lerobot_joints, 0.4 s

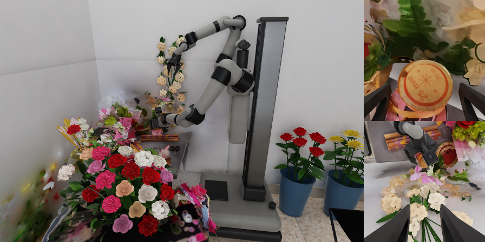R joints -24 162 38 -142 90 14 -49, 394 -148 427, 29 0 -96, 96 0 29, 34. L joints -31 7 -57 -73 25 15 -15, 500 -181 70, 35 -80 -49, -91 -40 0, 77. Camera 131 1233 631, 13 -93 -34, -99 -14 0
{"right_j1.pos": -23.7, "right_j2.pos": 162.0, "right_j3.pos": 38.3, "right_j4.pos": -141.6, "right_j5.pos": 89.6, "right_j6.pos": 14.3, "right_j7.pos": -49.0, "right_grip.pos": 38, "left_j1.pos": -31.0, "left_j2.pos": 6.9, "left_j3.pos": -57.4, "left_j4.pos": -72.9, "left_j5.pos": 24.8, "left_j6.pos": 15.0, "left_j7.pos": -15.5, "left_grip.pos": 86}

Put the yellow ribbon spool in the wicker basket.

{"right_j1.pos": -23.7, "right_j2.pos": 162.0, "right_j3.pos": 38.3, "right_j4.pos": -141.6, "right_j5.pos": 89.6, "right_j6.pos": 14.3, "right_j7.pos": -49.0, "right_grip.pos": 39, "left_j1.pos": -30.7, "left_j2.pos": 4.6, "left_j3.pos": -56.7, "left_j4.pos": -70.2, "left_j5.pos": 23.7, "left_j6.pos": 14.6, "left_j7.pos": -16.0, "left_grip.pos": 87}
